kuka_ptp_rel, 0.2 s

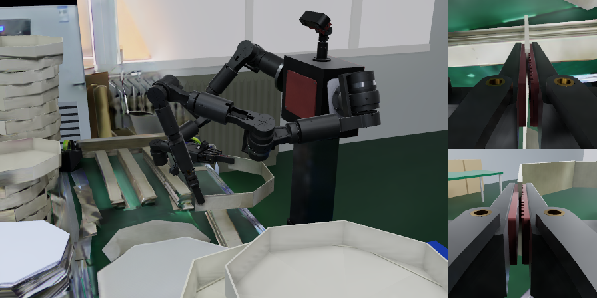R joints -56 77 70 -52 123 101 -106, 297 -1 219, -63 77 0, 77 63 0, 2. L joints 4 74 -51 -37 -70 121 -31, 515 296 227, -33 6 -94, -19 -98 0, 2. Camera 938 1678 920, -32 -88 -34, -94 34 0

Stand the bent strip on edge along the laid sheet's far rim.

R: GRIP(0.0)
L: PTP_REL {A1 -0.22, A2 0.19, A3 0.21, A4 0.27, A5 0.14, A6 0.00, A7 0.09}
L: GRIP(0.0)
